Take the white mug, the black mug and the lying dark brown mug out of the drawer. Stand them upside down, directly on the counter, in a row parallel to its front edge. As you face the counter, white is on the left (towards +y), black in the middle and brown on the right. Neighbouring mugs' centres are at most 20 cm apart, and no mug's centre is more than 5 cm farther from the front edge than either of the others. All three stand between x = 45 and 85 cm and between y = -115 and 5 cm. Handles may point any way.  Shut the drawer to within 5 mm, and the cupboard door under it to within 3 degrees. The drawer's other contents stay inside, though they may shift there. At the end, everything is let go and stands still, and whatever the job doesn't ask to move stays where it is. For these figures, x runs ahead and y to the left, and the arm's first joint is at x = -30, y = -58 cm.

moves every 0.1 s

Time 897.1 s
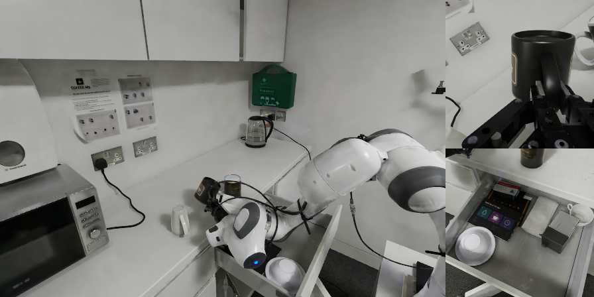C521 R483631446461503592583544534019e597553361

R496502499518501453490
R496512499515501461490
R496519499512500471490
R495518499507500483490
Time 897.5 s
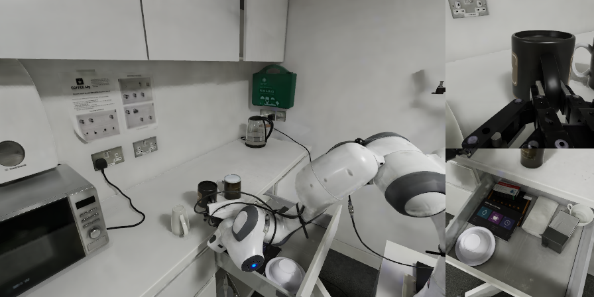C521 R484636446462505592592506538019e595556361

R495514499504500491490
R495507499503501496490
R495503499
R495501499
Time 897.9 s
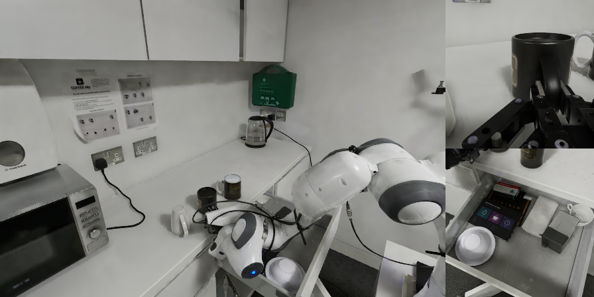C521 R483642446462506592592500538019e593559361

R496500500
R497500499
hold
hold
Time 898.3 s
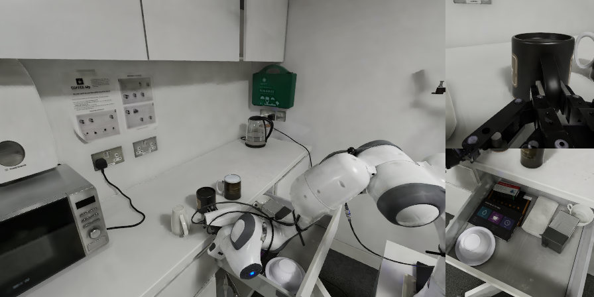C521 R483642446462505592592499538019e592561360

hold
hold
hold
hold
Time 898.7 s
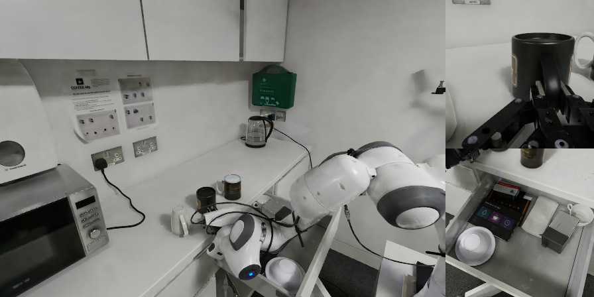C521 R482642446463504593593499537019e592561360

hold
hold
hold
hold
hold
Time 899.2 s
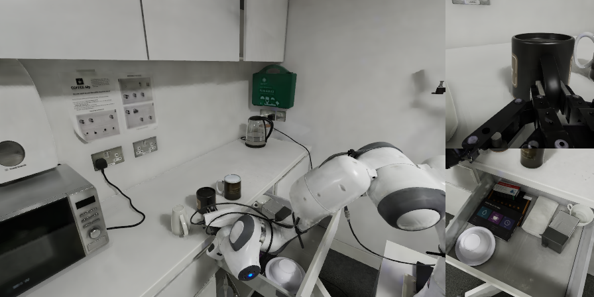C521 R482642445463504593593499537019e592561359

R500500501500500500526
R500500501500500500526
R505497490500500500526
R510494478500500500519
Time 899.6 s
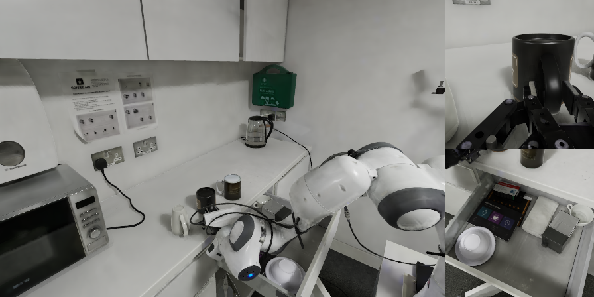C521 R482642445463504593593499537038e592561358

R522490461499501500507
R535486449
R559487446495506499480
R579490449492510498484
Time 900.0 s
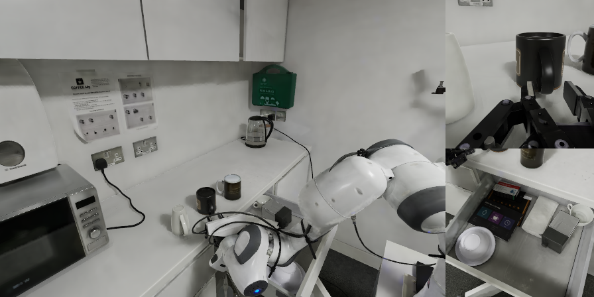C521 R488641431465505594594500535034e596556352

R594493454489513497472
R602495457487514496481
R605497459486513496478
R606498459486511496483
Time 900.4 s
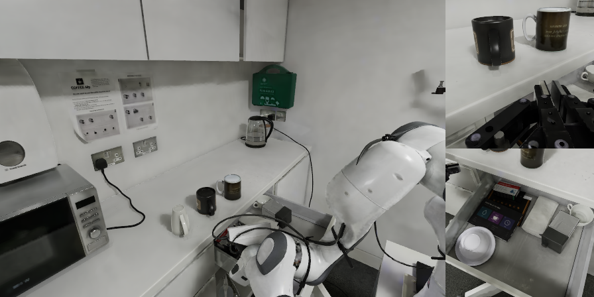C521 R509643420478516596597501523011e605545349

R607500460486510497489
R608501461486509498500
R608503461486508499500
R608504462486507500500
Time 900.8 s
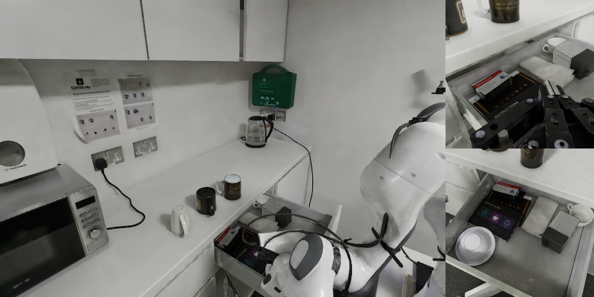C521 R540648406490532594599498511000e620532350

R607504463486506501500
R607504463486506502500
R604507464486506502500
R601510464486506502500
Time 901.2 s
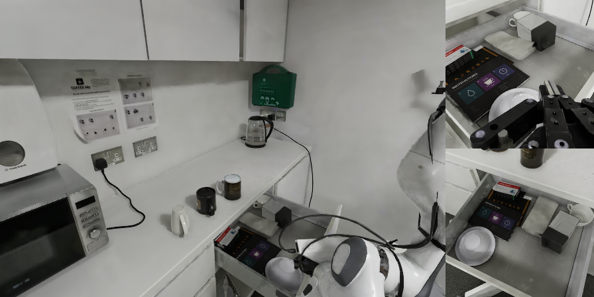C521 R565652396498543590600497504000e634525352

R580526474488504503500
R559542484491503504500
R535553496495502504500
R518560503498501503500
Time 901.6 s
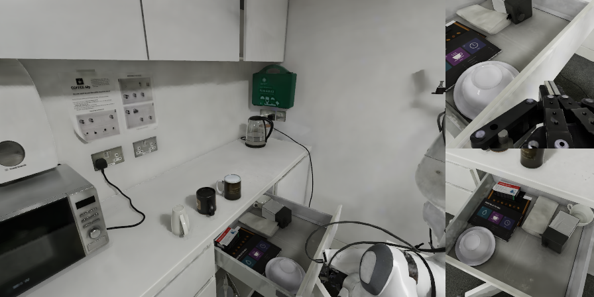C521 R586664389501554584600498500000e638523353

R501551510
R492542516
R484528519
R480517519
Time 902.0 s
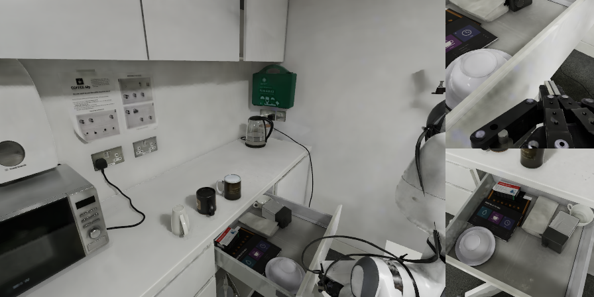C521 R586676392501553585600498500000e626529349

R479508518e481509508
R480503516e487506510
R476501520500498502500
R472501524500497502500
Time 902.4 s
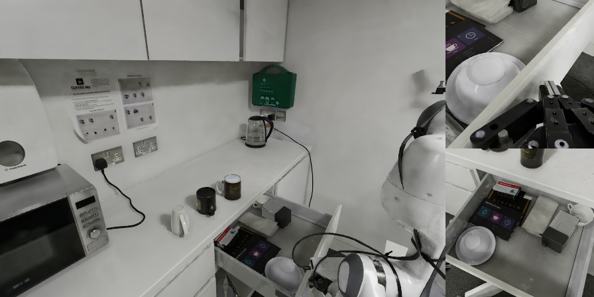C521 R581677396502553585600499499000e621531350

R458500536501493501500
R445500548501491501500
R435500559502490501500
R430500565502490500500
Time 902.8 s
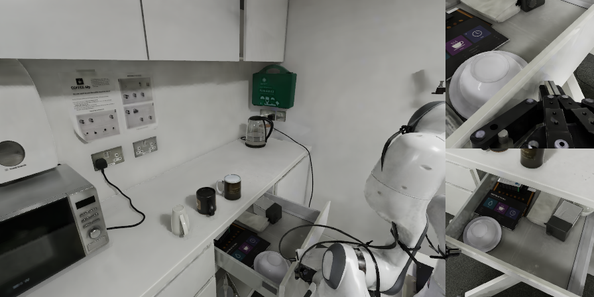C521 R568678406495554584600500506000e618533354

R430500568503489500500
R431500567503489500500
R432501565503489500500
R433501563503489500500
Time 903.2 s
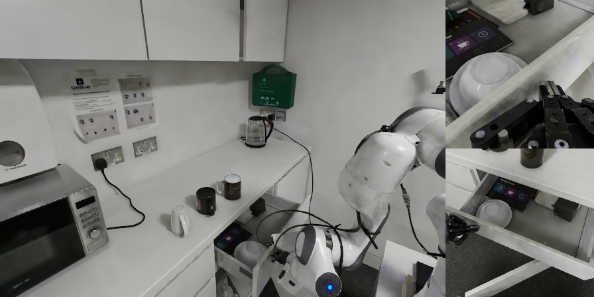C521 R550677424487552584599500515000e611538359

R433502562503489500500
R433502562502489500500
R437503558502490500500e474529529
R440503555502491500500
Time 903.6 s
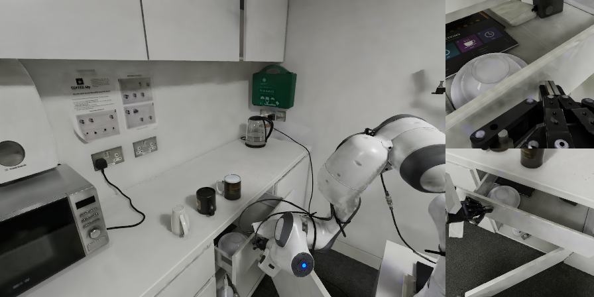C521 R533677440479551583597500524000e604545365

R449503546502493500500
R455504537501495500500
R463505527501496500500
R468505520500497500500
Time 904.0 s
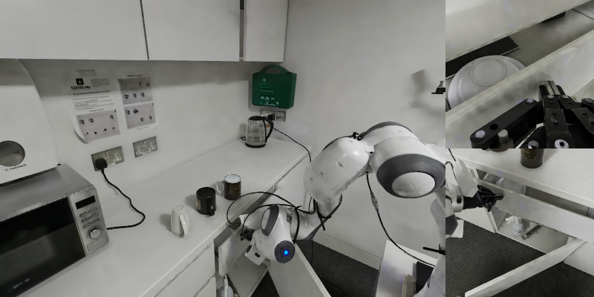C521 R522676451476549584596500527000e599551370

R475505515
R479505511
R482505509
R484505508
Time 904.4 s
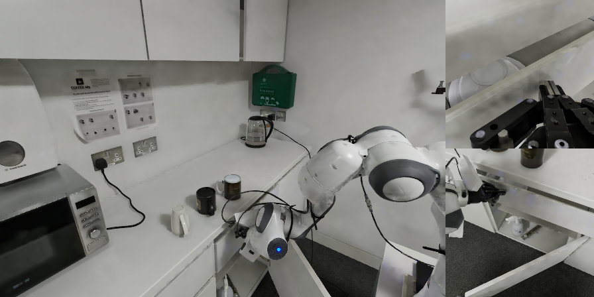C521 R517677455476549584596499528000e597554372

R487505505
R490505503
R493505502
R495504501
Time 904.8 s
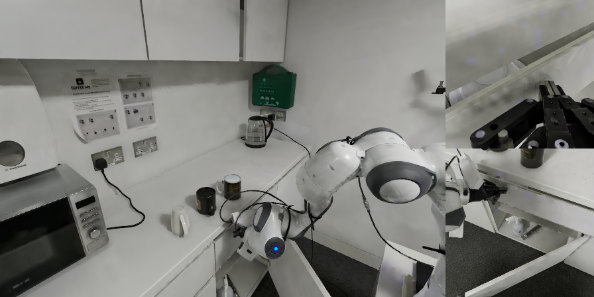C521 R515677456475549584596499528000e596555372

R495504501
R496503501
R497502502
R497500502
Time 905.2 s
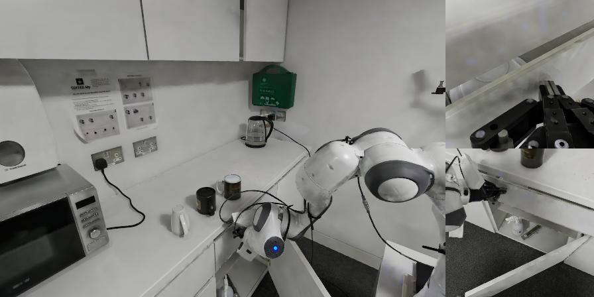C521 R515678456475550583596500529000e596556373

R497500502
R497499502
R497499502
R509502498
R520504493
R544510487498501501500
R566515482496504502500
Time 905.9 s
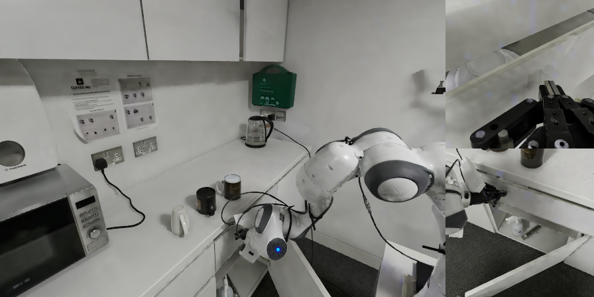C521 R517680455475551583596499529000e596556373

R587518479492510505500
R599517479489514508500
R605514480487517510500
R608513481486519510500
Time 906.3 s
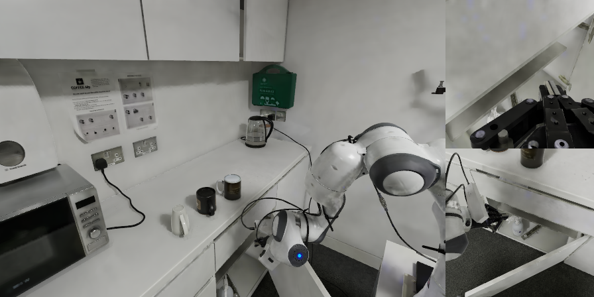C521 R543691451483558580599507516000e600552374

R609514482485520511500
R608514482484520511500
R606515482484520511500
R605515481484520511500
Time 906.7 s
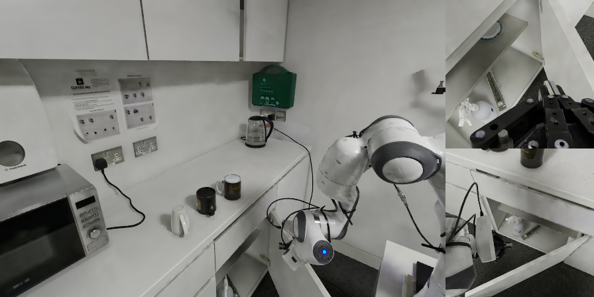C521 R572699447493569572599516495000e604548379

R603514484486518510500
R601514487488516510500e526486531
R593517493492511508500e520495533
R585521497495507506500
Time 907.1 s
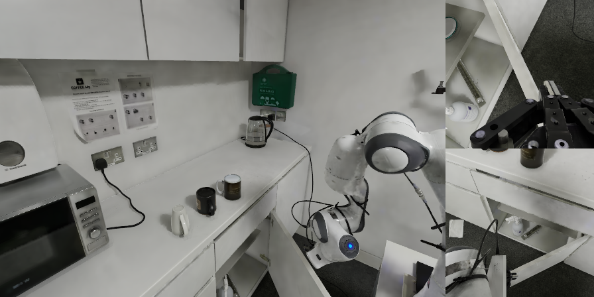C521 R601707446498577564596521479000e608548388

R553529497499504504500
R523539494500502503500
R497536489501500503500
R482531488501499503500
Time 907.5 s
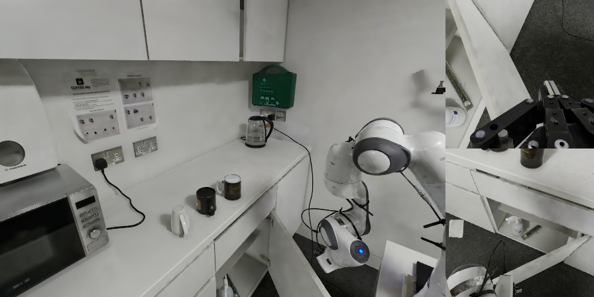C521 R610716446499577563595521476000e606553395

R480520490501499503500
R482510493502500503500e491510496
R485502495502501502500
R487498495
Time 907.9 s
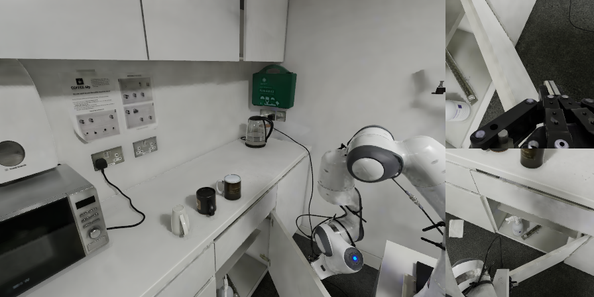C521 R604721444497578563595523476000e603558396

R488496495
R488496494
R480496492502498500500
R471497491503497500500
